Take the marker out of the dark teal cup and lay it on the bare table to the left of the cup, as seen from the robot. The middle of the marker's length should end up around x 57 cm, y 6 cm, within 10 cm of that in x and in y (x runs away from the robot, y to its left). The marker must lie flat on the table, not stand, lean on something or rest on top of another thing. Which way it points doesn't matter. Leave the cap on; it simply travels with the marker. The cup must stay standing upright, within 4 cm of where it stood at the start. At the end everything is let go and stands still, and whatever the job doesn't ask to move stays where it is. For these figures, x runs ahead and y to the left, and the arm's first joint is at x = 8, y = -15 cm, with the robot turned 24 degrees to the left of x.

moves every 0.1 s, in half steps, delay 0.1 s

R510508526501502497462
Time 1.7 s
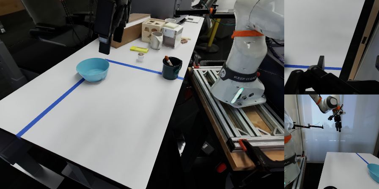C543 R482544338477597491483487402088e607451380

R520518554501502497462
R528526581500504496465
R527518571501502497475
R530514574501502497485
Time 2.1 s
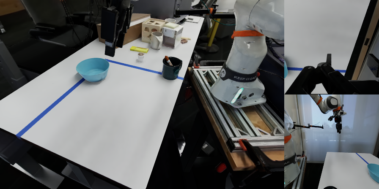C543 R484548345479598492481488403055e608451381

R535514575501502497495
R541518585
R535512570
R539514571501502497500
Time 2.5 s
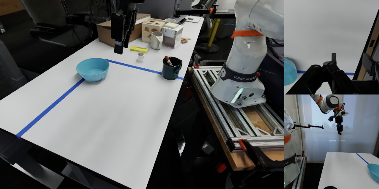C543 R487552355481598493479489403050e611452382

R543516574
R547522585500502496500
R538516567
R539516571501502497500
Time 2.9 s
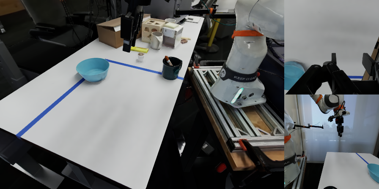C543 R492555365483598493477490403050e615452383

R542518572503502497500
R549522584
R539516569
R542518572503500497500
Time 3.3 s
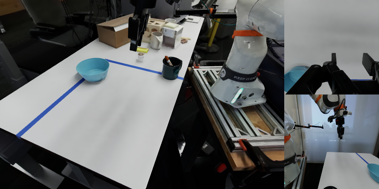C543 R497559374485599494475490404050e618453384

R545520575503502497500
R550524586
R541518568
R542518567504500499500
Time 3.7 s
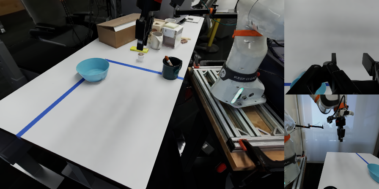C543 R502563384487599494473491404050e621454384

R546520570506500498500
R550526582505502496500
R542520565
R542520565
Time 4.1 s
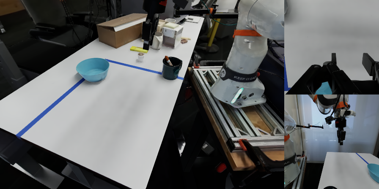C543 R507567393490599496471493404050e623455383

R545524569504500499500
R551528579504502499500
R538520562
R541522564504500500500
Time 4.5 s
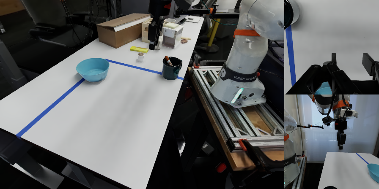C543 R514572402493600496469494405050e624455382

R542526565504500500500
R549532578504502499500
R538524561
R540526562
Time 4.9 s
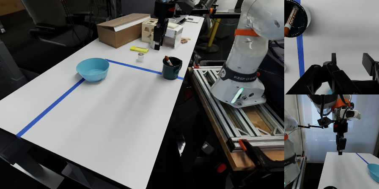C543 R520576410495600497468495405050e624455382

R542530565504500499500
R550536575
R538528561
R540532562504502499500
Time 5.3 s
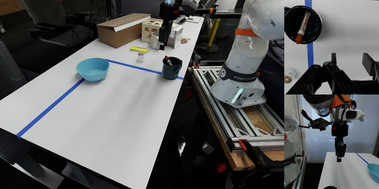C543 R526580418496600497467496406050e624455381

R544534565503502497500
R548538570505502496500
R540532560
R535530553
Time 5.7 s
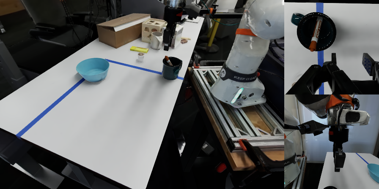C543 R532584426498600498465497406050e622454381

R531526548504500499500
R530524544
R526522541
R522520536
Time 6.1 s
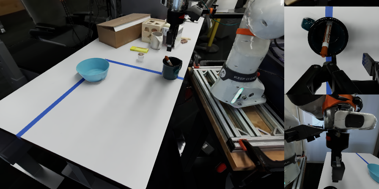C543 R536587431499600499464498407050e619453381

R520516531502498499500
R517514528
R516512526
R515510529504500499500
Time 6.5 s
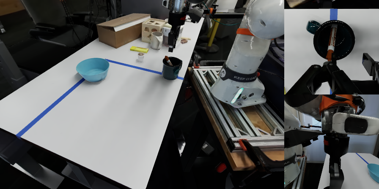C543 R538590433500600498464498407050e617453382

R515510529
R512508525
R508506522
R505502519
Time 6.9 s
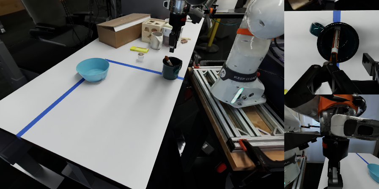C543 R539591435501600498463499407050e616452383

R504500518
R502500516
R503500514
R502500510
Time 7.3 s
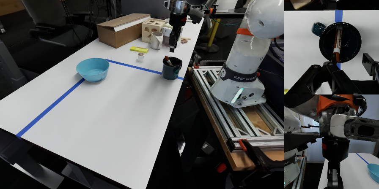C543 R540591436500600499463500407050e615452383

R500500506
hold
hold
hold
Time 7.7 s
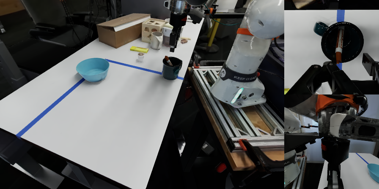C543 R540591437500600500464500407050e615452383

R498524505502514506483
R497548508506526511483
R500572506508538514486
R504588500506544515500
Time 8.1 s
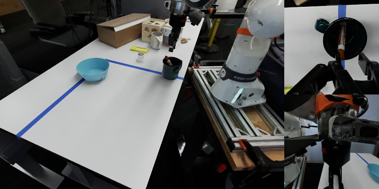C543 R539594439495600503456501410033e610452386

R507588495503534507500
R508580493501522504500
R504568494500512500500
R501548491497508499500
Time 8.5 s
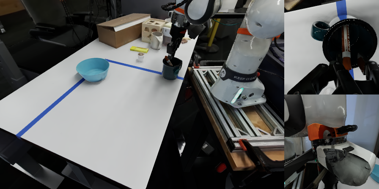C543 R540606440491599506446501416033e598451392

R498538490497508499500
R495530491498506501500
R493526494
R496526495
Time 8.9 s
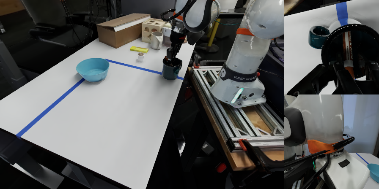C543 R540611439491599506445500417033e589452397

R496524495
R496524495
R496520495499502496500
R497518497498502501500
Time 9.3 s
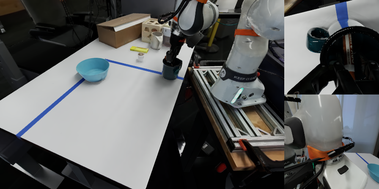C543 R540614439492600506444501417033e583453398

R497514497e438510478
R497510497e450508480
R493508492e462506484
R491506488
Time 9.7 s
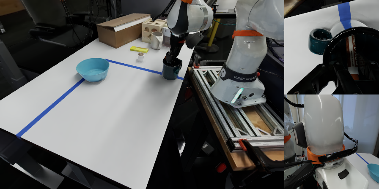C543 R541615440492599507443502418033e578453396

R491506486
R492506486e497502503
R492504486494502500500e504500505
R495502487
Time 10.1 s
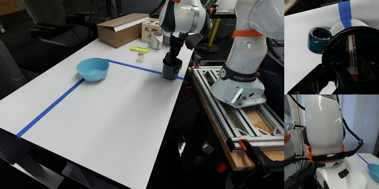C543 R540615440492599507445501417033e574454395

R497500493
R495498491
R495498491
R495496493
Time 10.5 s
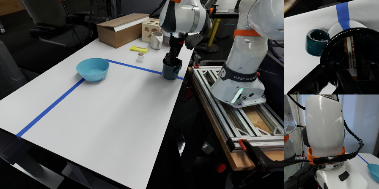C543 R540616439493600505443500418033e575454396

R497496497
hold
R504496499
R504498499
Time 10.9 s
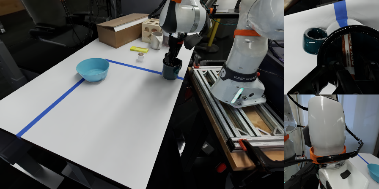C543 R539616439492600505443500418033e575454396

R506498498
R505500496
R504500499
hold
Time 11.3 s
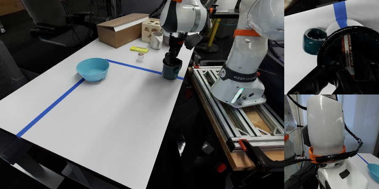C543 R539615439492600505443500418033e576454396

hold
hold
hold
R501500502500498500467
R501500502500498500467
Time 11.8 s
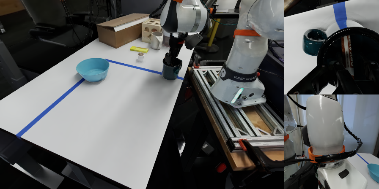C543 R539615438492600505443500418030e576454396

R501500502500498500470
R501500502500500500480
R501500502500500500484
R501500502500500500484
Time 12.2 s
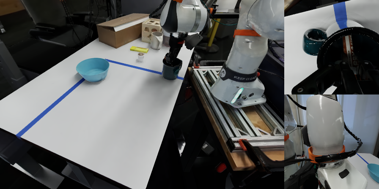C543 R539615439492600505444500417017e576454396

R501500502500500500484
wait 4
R499492503
R498486501
R496474500499498498490
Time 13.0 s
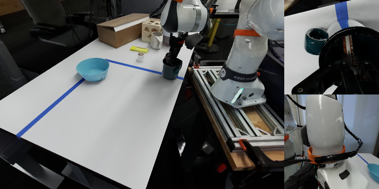C543 R540615440493600505445500417017e578453396

R492442495500496494490
R490414497498492490490e638476448
R487374500499486481490e660478414
R488340509500480472490e664486396
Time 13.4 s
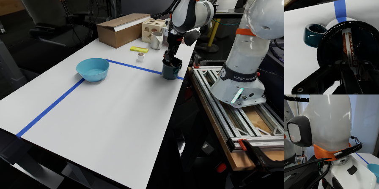C543 R538610438496600501450499414017e589452394

R490364514505486479490
R493408511506494487490
R501462504506498493490
R506494500505500492490
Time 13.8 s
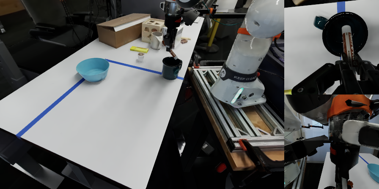C543 R535592440501600501455502410017e604451385

R506506500503502492490
R506508500503502492490
R504508500504502494490
R503506501
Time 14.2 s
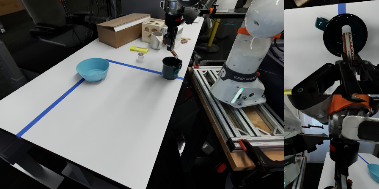C543 R536592440504600502455504411017e605451384

R501504502
hold
hold
R497498503
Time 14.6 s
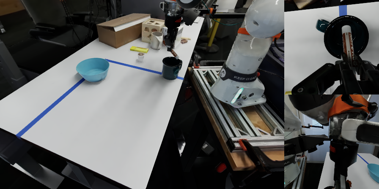C543 R537593440505600503455505411017e604451384

R497498503
R494498502
R494498502
R494498502
R496498501
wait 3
R471476479498490490490
R442452460495482481490
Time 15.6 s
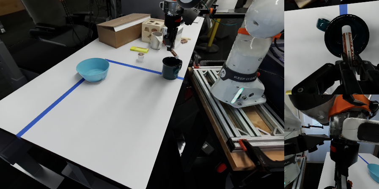C543 R536592440505600504456506411017e604451384

R424460441495478474490
R416478431493478475490
R419504426493482475490
R444516442490488480490
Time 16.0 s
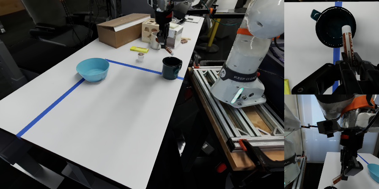C543 R525586432515599506468511406017e599450385

R447524443490490478490
R446526441490490478490
R436526432489488476490
R446520441490492480490
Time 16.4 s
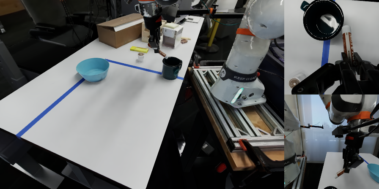C543 R517590426523597506477512403017e589451388

R443522438490490480490
R442522436490490478490
R435524430489488476490
R448520441490492480490
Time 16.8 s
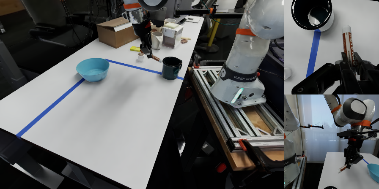C543 R508593418531595507485512402017e577453390

R444522438492492478490
R444522436492490478490
R437522430491488476490
R450518442492490479490
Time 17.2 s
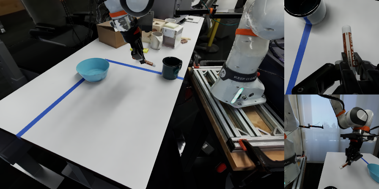C543 R500596410538592508494511401017e566457391

R448520441492490478490
R445520439493490477490
R436520432493486475490
R447516445494490479490
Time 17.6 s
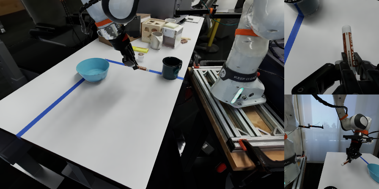C543 R492599403545589509501509400017e555462392

R445518444496488478490
R443520445495486476490
R434520439495484474490
R447516451496486478490
